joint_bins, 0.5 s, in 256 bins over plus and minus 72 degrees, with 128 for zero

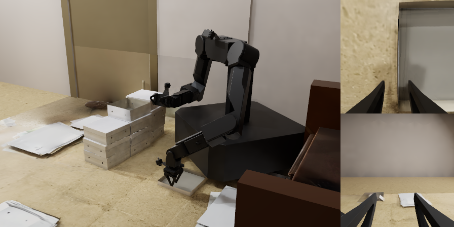R joints 0 23 34 -106 -19 1 -20, 376 -57 415, 73 57 38, 61 -79 1, 58. L joints 26 -27 -55 59 29 -23 -57, 377 227 52, 1 -1 -100, -80 -60 -1, 35. Camera 905 1623 972, -32 -88 -34, -94 34 0

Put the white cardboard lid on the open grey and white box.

128 128 128 128 128 128 128 148 129 130 127 123 126 127 132 91
